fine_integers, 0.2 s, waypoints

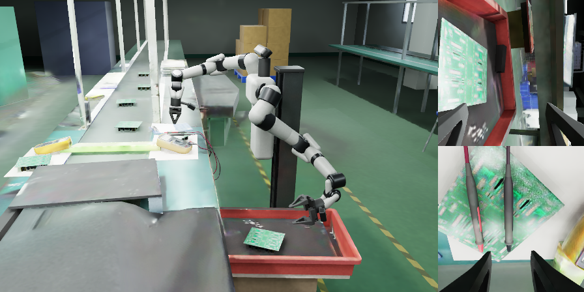R 438 -213 118, 9 2 -100, -2 100 2, 35. L -64 482 -96, 96 18 -21, 23 -12 97, 72. Camera 367 1867 725, -8 -94 -34, -100 8 0
43805,-21347,11841,-280,30500,319,3536,-6373,48174,-9558,13976,14319,13308,7246

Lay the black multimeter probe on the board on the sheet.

41794,-23919,15977,-298,30483,57,5527,-6357,48187,-9557,13977,14311,13311,7375
